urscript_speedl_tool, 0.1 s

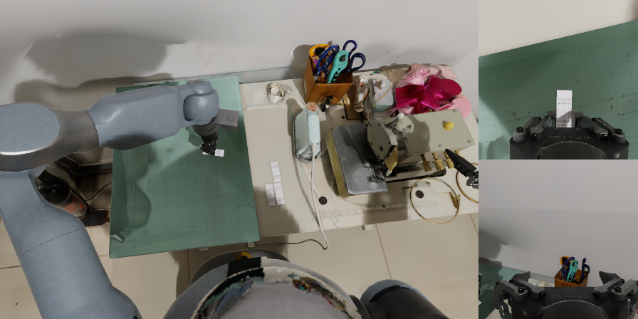R 443 510 234, -47 26 84, 88 2 48, 103. L -85 875 352, 3 100 -1, -13 -1 -99, 23. Camera 893, 0 94 35, 100 0 0

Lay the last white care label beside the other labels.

speedl(in_tool([0.000, 0.000, 0.000, 0.00, 0.00, 0.00]), a=5) # right
rq_move(0) # right
speedl(in_tool([0.015, 0.008, -0.089, -0.04, 0.04, -0.02]), a=5) # left
rq_move(202) # left
